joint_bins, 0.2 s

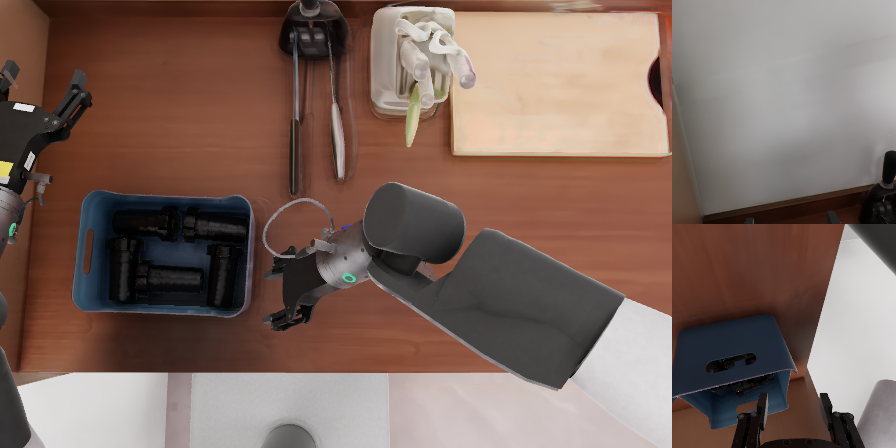R joints 99 47 -115 -101 -112 -32 -48, 337 -35 167, -22 60 -77, -96 1 28, 49. L joints -11 8 0 -117 -8 50 -7, 571 207 288, 96 -16 -23, -17 -99 0, 70. Camera 320 -111 849, 16 0 -99, 0 -100 0

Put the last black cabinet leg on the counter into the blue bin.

128 129 128 128 128 128 128 173 128 128 128 128 128 128 128 255
